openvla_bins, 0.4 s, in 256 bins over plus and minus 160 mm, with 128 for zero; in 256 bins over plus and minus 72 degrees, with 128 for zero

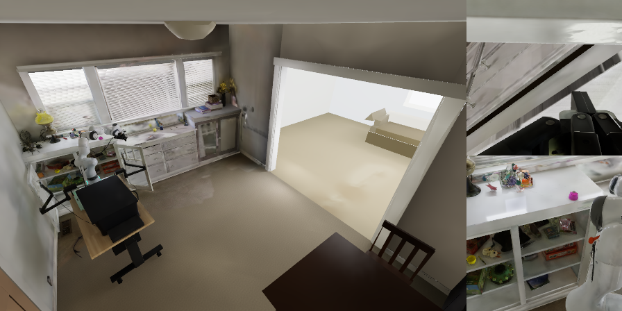R -1649 -229 3297, 5 60 80, -99 -9 13, 0. Camera 1842, 0 -86 -51

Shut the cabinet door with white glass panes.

130 169 144 125 128 129 0
